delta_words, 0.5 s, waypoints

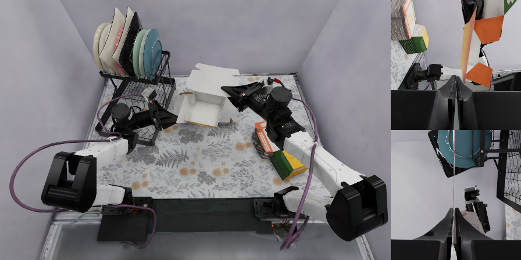R 93 509 472, -63 2 78, -2 100 -4, 2. L -74 582 401, 96 -6 28, -3 -99 -11, 0. Camera 849, -2 86 52, 100 2 0

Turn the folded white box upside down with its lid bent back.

R down 2 tipaway 0 close 2 L right 10 up 40 near 2 tipaway 1 ccw 1
